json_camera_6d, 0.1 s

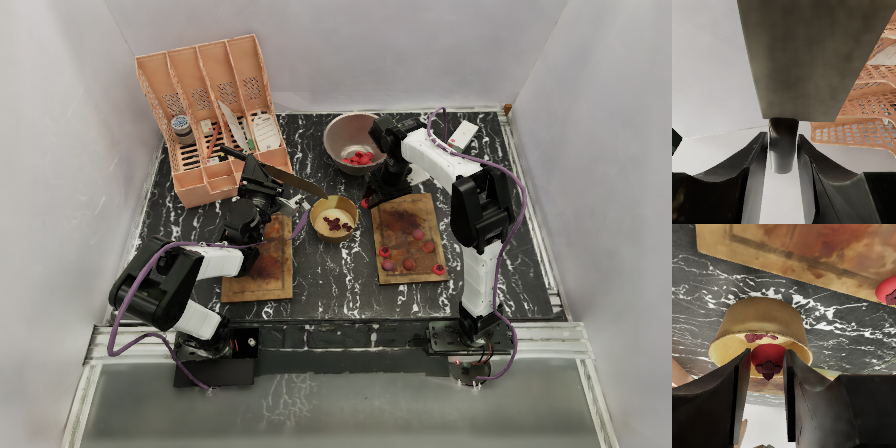R 95 -62 1023, -10 49 87, 34 83 -43, 26. L -201 -145 929, 12 -89 44, -30 39 87, 22. Camera 971, -1 -48 -88
{"right": {"position": [0.095, -0.062, 1.023], "rotation": [0.934, -0.256, 0.250, 0.344, 0.833, -0.433], "gripper": 0.026}, "left": {"position": [-0.201, -0.145, 0.929], "rotation": [0.946, 0.240, 0.219, -0.300, 0.387, 0.872], "gripper": 0.022}}

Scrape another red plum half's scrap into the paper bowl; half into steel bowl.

{"right": {"position": [0.063, -0.064, 1.017], "rotation": [0.945, -0.175, 0.278, 0.293, 0.832, -0.472], "gripper": 0.024}, "left": {"position": [-0.201, -0.145, 0.929], "rotation": [0.946, 0.239, 0.219, -0.300, 0.387, 0.872], "gripper": 0.000}}
